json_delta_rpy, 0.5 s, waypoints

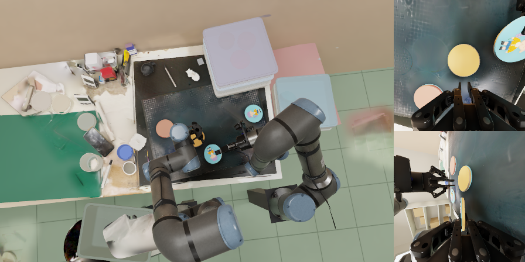R 296 28 54, -16 90 -40, 5 -40 -91, 11. L 373 188 38, 0 0 -100, -96 -29 0, 21. Camera 177 140 1418, 17 -2 -98, -16 -99 -1

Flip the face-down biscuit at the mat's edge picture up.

{"right": {"position": {"x": -0.6, "y": 9.4, "z": -1.1}, "rotation": {"roll": -0.1, "pitch": -0.1, "yaw": 0.6}, "grip": 0.11}, "left": {"position": {"x": -0.1, "y": 0.0, "z": -0.3}}}
